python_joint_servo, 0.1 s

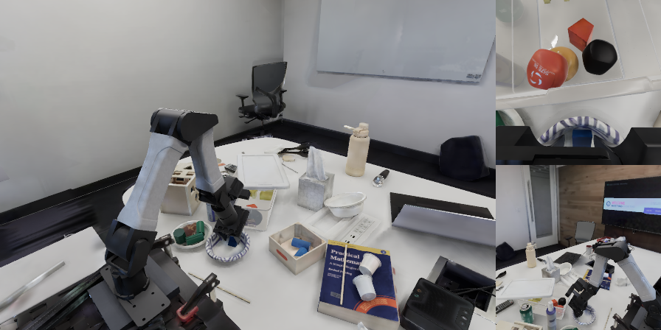R joints 13 131 49 21 -5 -7, 357 88 22, 46 19 -87, 37 -93 -1, 47. Camera -105 -469 663, 63 63 -44, 69 -72 -4
arm.servo_j([0.218, 2.290, 0.859, 0.371, -0.088, -0.130])
arm.gripper.move(0.047)

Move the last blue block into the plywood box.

arm.servo_j([0.218, 2.294, 0.863, 0.373, -0.078, -0.129])
